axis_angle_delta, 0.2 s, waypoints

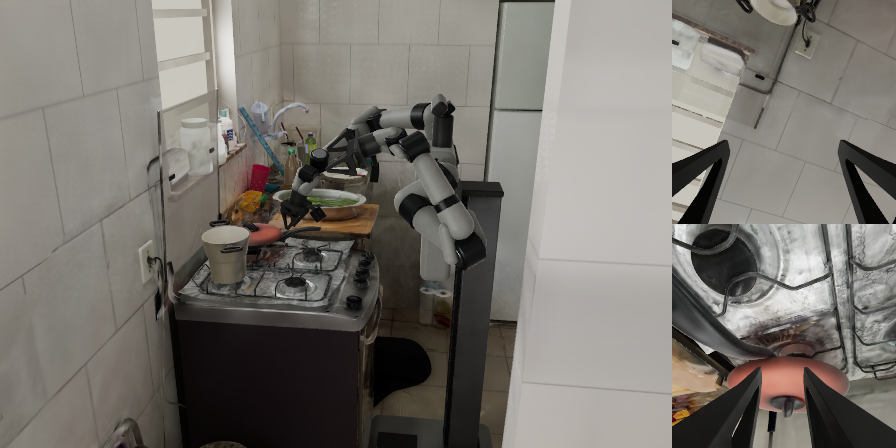R 471 -80 134, 29 -14 -95, 39 92 -1, 34. L 285 256 452, 93 -5 -37, -10 92 -38, 89. Camera 71 1790 832, 12 -93 -34, -99 -13 0

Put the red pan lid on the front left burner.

right position: 2.3 -0.5 0.3; rotation: -0.45 -0.65 -0.61 2.2; gripper: 3.6
left gripper: 9.0
